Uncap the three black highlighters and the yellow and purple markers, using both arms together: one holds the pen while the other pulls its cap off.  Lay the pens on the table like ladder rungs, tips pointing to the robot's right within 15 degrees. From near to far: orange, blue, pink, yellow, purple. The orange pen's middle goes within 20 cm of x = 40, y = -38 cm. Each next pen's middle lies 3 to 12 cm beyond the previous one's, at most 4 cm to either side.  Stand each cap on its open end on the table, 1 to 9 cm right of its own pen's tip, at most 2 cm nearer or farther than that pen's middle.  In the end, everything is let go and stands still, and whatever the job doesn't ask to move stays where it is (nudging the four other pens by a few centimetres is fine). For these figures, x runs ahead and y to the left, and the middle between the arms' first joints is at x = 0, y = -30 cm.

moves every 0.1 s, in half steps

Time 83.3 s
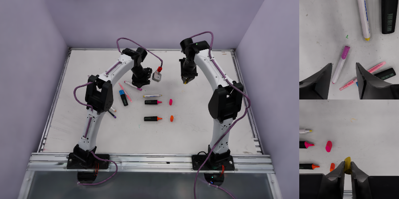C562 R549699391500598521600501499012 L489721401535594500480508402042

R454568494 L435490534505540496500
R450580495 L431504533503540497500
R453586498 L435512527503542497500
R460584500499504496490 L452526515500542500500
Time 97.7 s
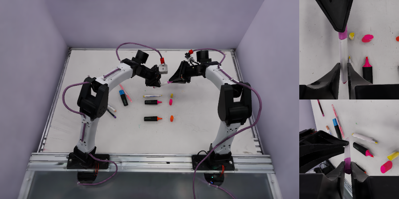C562 R531704395422557527559581499012 L516711393581558499498501400013

R496504493498500501489
R496504493498500501489
R496504493
R496506493
R501500491 L498500501501500502490
R508496491 L494502500501500504490
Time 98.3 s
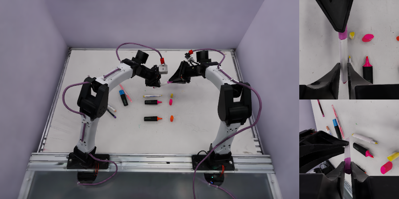C562 R531704396422556528558581499012 L516711393581559499498501400013

R523484493 L485508501501500510490
R537474492 L475516502501500516490
R552462492 L465522501501500523490
R563448494 L454528502501498529490
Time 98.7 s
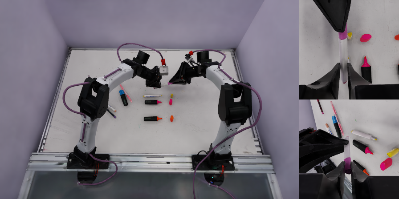C562 R532704394422557525558581497012 L517710392581559497495502400013

R576436501 L442536508501496535490
R585436502 L425552508498494540490
R591436502 L408570507493490549490
R595438503503506497490 L390590504489486558490
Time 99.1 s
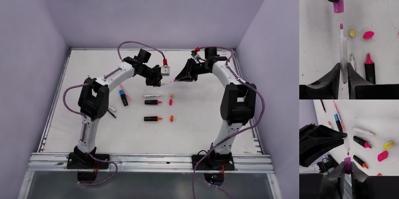C562 R542697395422557526558581497011 L514711393575566500494507400013

R569452499503502489490 L411576506489488552490
R531472486498496480490 L451552505495496544490
R512486484495492466490 L477538514500498540490
R515500489495496453490 L489530525505500541490
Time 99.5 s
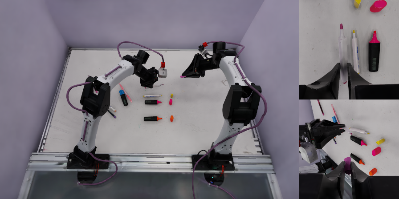C562 R547691396426562528564577499011 L506718396561580503498505400012

R523508495495496445490 L492538521506500544490
R530520496491500440490 L491546518505500547490
R537526497488500437490 L483558512502498544490
R540528493486502437490 L479560507500498540490
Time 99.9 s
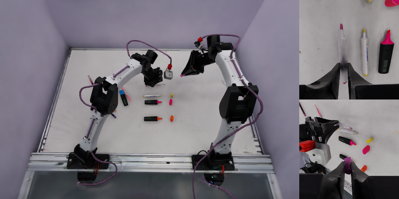C562 R547690397442577527580560501011 L508723400546589506497509400012

R539526491488502451490 L477548501499498530490
R541524489489502453490 L481540500500498519490
R541522491489502453490 L487532500500500513490
R537516497492502454490 L492530501501500508490
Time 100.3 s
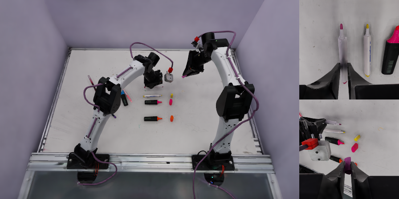C562 R548692397457587525590544499011 L506727400539592507497509400012

R534516495493500452490 L493534498498502507490
R540516493492500450490 L494540496497502505490
R540514493492502454490 L496536495497502505490
R541514495492502450490 L496534495
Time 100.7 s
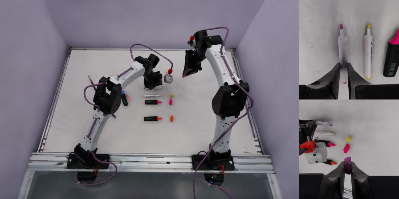C562 R549693398472593524596529499011 L505730400538592507497509400012

R542516493490502444490 L497528497
R542516493490502444490 L497524497
R544518492492502448490 L496524495497502505490
R545514490491504461490 L496524495496502506490
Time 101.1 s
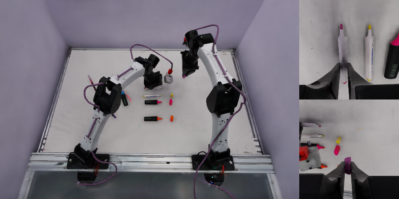C562 R549695398490597522599510501011 L505731400538592508497510401012

R545506490493506471490 L496522495496502506490
R540500493495506478490 L496522495497502505490
R534498493496506482490 L496518495
R530498495495506485490 L497508497
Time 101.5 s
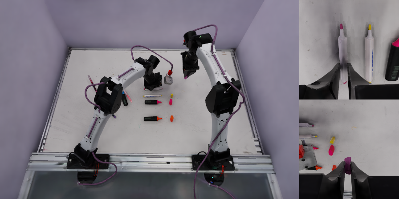C562 R551695398496598522600505500011 L505733400537593507496509400012

R527498493496504487490 L499504496
R523500495494504489490 L497504497
R517502494496502493490 L497504497
R511502496 L497504497
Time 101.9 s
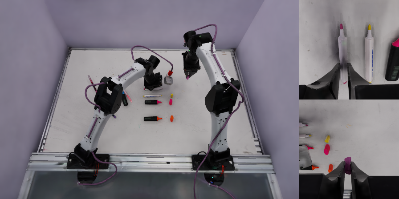C562 R553695397501598520600500499011 L505733400537593507496509400012

R504500499 L497504497
hold
hold
hold
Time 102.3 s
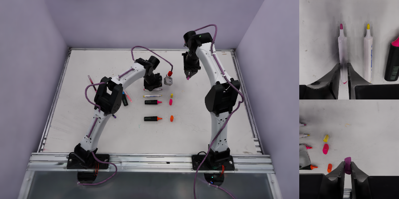C562 R553695397501598519600499499011 L505734399536593506496508400012

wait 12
L503498501500500500521
L503498501500500500521
L501496502500500500519
hold
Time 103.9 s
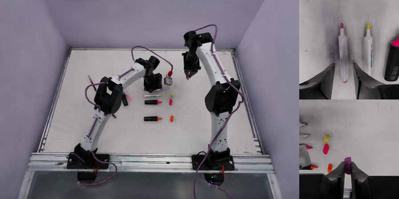C562 R553695397501598519600499499011 L505734399536593506496508400032

hold
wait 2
L503496501
L503494501
L500480500
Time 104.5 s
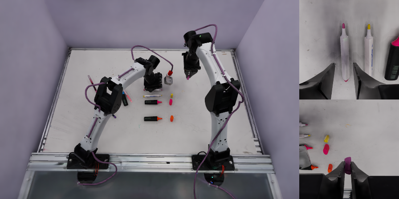C562 R553695397501598519600500499011 L505732400536593507496509400032

L497468499
L491446499
L486432496
R496508501 L478444490496488501524
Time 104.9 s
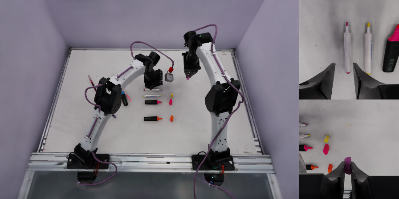C562 R553695397501598519600500499011 L506726401537593507496509401035

R490518503 L472462484496478501524
R480528504 L458474480494462502517
R473540502 L448470481498450501500
R466550498 L444456491503440497500
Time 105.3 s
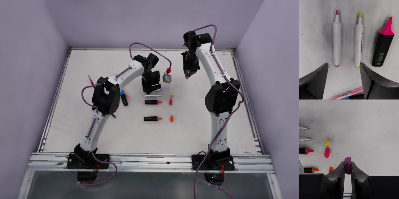C562 R552697399500598521600500499011 L500727395532595505508503400056

R458556499 L446450501509436495500
R452560501 L447454505511434494500
R454568502495504497490 L446462503511434494500
R457574503494504496490 L447470498509434495500
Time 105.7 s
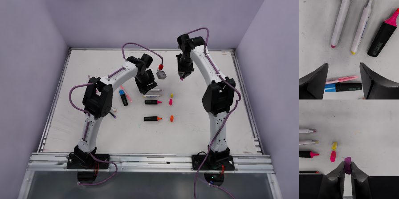C562 R546702400499598522600501500011 L492723393528595514534504406056

R458578501494506496490 L447472498506432494500
R459578503494504496490 L450472501508432493500
R461580502496506495490 L450472501508432493500
R465584503496506495490 L449474500509432495500
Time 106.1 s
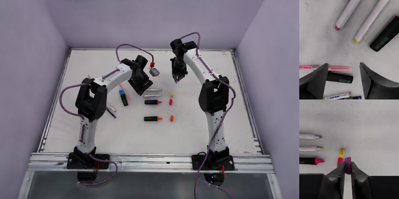C562 R539710401498598521600502500011 L484723391522595521559504419056

R470588499496506495490 L451476499509432495500
R477592499498504494490 L453478498509432495500
R480594498498504494490 L453480498509432495500
R489586497498504494490 L453480498509432495500
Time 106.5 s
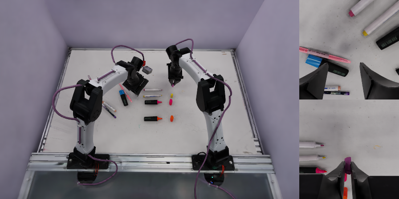C562 R536721401498598520600502500011 L478722389515595526578505438056

R493580498498504494490 L454482500509432495500
R497566497498504494490 L456484500509432495500
R498558494498504494490 L456486500509432495500
R501548491498504492490 L457488497509432495500
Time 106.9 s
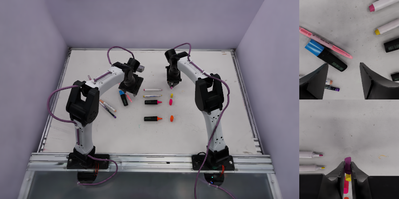C562 R535728403498598521600503500011 L472723387507596529592504462056

R502542487498504492490 L457488497510432497500
R501536485496504493490 L460488498510432497500
R503532484496504493490 L460490498510432497500
R501526485496502493490 L459492496510432497500
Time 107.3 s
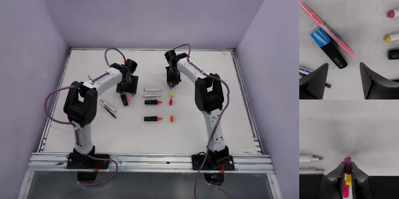C562 R535729403497597522600503499011 L468723385499595530599504489056

R503526482493502492490 L460494494510436497500
R504526480493502492490 L465492497510448499500
R503524482493502492490 L468492498508448499500
R503518484494502494490 L470494499508446499500
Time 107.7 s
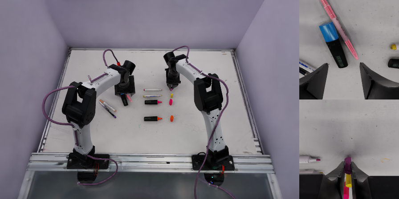C562 R535732401500598520600500499011 L466724384493595530599503511056

R504508492 L470494497506452500500
R505502496 L469498495507456502500
R505500496 L470502493505458503500
R505500496 L472502492505466503500
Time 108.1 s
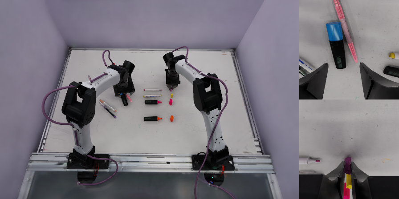C562 R535732401501598520600500498011 L465724384489595530596502528056

R503500497 L475498493503474503500
R503500497 L475498493503482503500
R503500497 L477496493504486505500
L477496495504490505500
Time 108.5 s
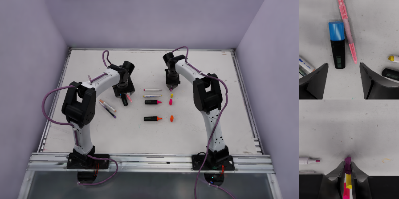C562 R535732401501598520600500498011 L464725384488595529594502533056

L477496495504490505500
L480494496503492503500
L487490500504494501500
L494490502
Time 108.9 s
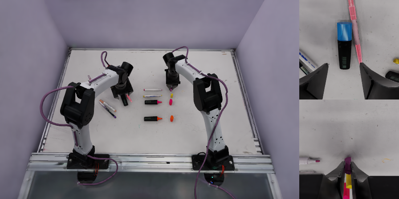C562 R535732401501598520600500498011 L461724383485594529593503537056

L500494500
L502502499
L502504499
L503504501
L503504501
L503504501
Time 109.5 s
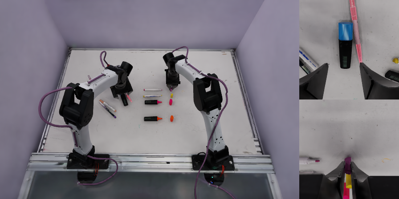C562 R535732401501598520600499498011 L461724383485594530593503537056

L503504501
L503504501
L503502501
L503504501
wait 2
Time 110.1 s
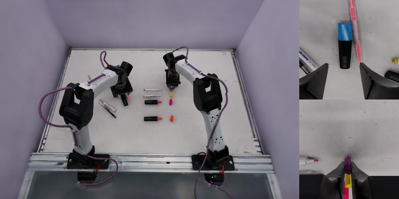C562 R535732401502598519600499498011 L461724384485594531593503537056

hold
hold
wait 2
R497500503503500501514 L504508486498502501486
R497500503503500501506 L508512474498504501486
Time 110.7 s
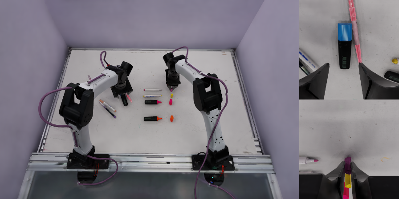C562 R535732401502598519600498498016 L461724383485594530593503537047

R499500503503500501517 L511524463498506501490
R498498501501500502508 L512524465
R498496501503500501508 L515514476504504499500
R498496501503500501518 L515504493509502495500
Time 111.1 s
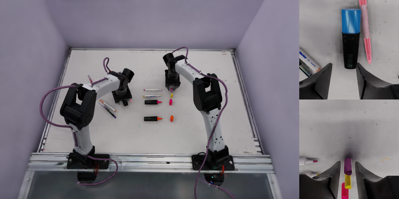C562 R535733401502598519600498498030 L461731377483595526594507534042

R498496501503500501518 L513500506511500494500
R499496503501500502513 L511500507509498495500
R499496503 L511498507509498495500
R499494503 L510502505507498496500
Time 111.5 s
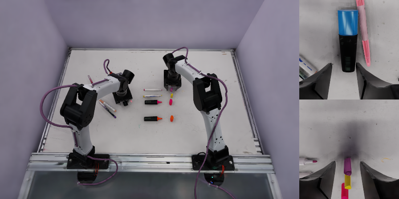C562 R535733400502598518600498498045 L461733377485595528594505534042

R497494503 L507506502506498498500
R497494503 L507506502
R497494503 L508504504
R497494503 L507504502
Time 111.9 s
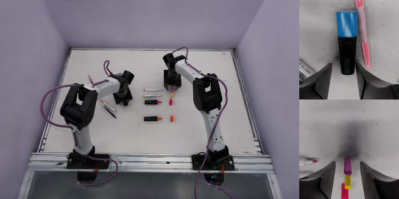C562 R535733400502598518600498498045 L462734378485594530594504534042

R497494503 L506502500
R499494503 L506502498
R499494503 L505502496
R499494503 L503502497
